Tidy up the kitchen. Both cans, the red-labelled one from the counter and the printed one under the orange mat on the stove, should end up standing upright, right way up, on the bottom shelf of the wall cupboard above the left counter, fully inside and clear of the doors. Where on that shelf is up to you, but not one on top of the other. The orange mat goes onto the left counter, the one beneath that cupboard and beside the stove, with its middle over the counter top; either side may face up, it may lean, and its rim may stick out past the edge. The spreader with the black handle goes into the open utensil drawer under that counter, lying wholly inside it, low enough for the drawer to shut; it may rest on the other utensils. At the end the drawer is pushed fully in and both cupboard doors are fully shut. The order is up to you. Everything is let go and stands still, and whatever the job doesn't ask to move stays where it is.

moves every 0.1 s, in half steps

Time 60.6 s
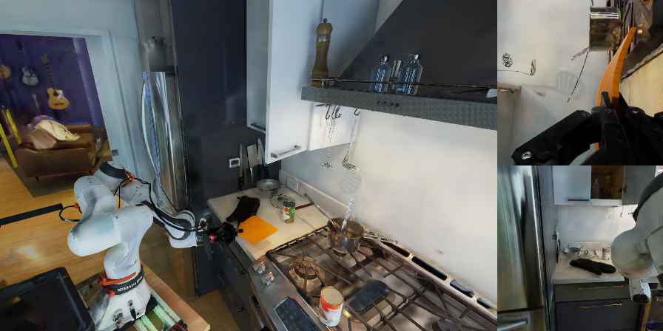C522 R490688498599491508509600504007e339617487

R519564502501498492493
R530552496503502493493e537552525
R535532491503504493493e538536523
R534516489504506495493
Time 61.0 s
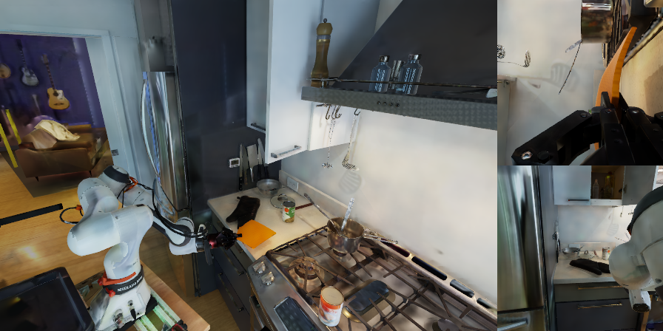C522 R489697500599490512510599503007e340622488

R531506485503506497493
R526502485503506497493
R524500486503506497493
R524500486502506496493
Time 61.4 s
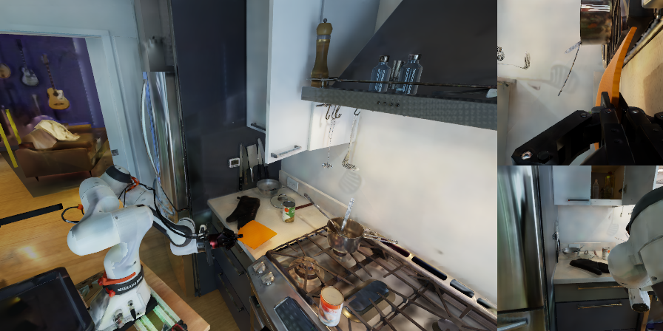C522 R490697500599489511510599504007e342623489

R521500487502504496493
R517500490
R511502494
hold
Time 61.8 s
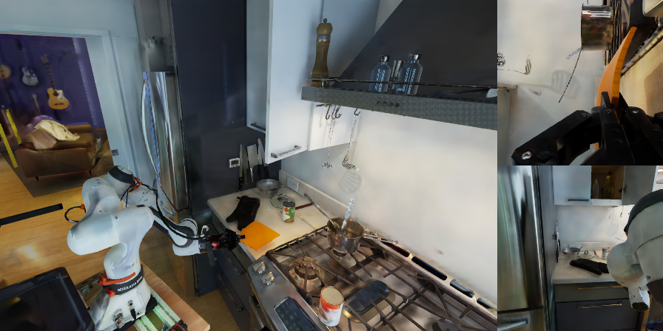C522 R493697498599488509512599504007e344624490

hold
R497500503
R495500502
R493498501
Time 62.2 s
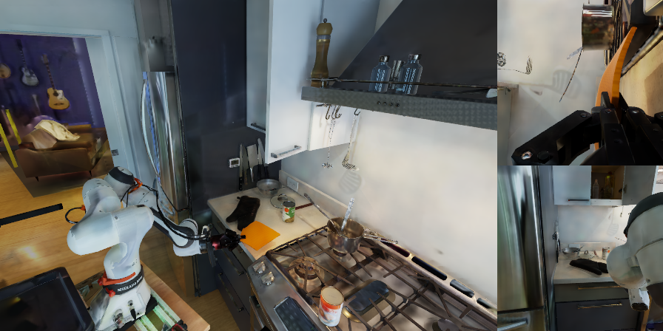C522 R493698499599487509512599504007e344625490

R494498499
R494498499
R495498498
R497498497
R498498495
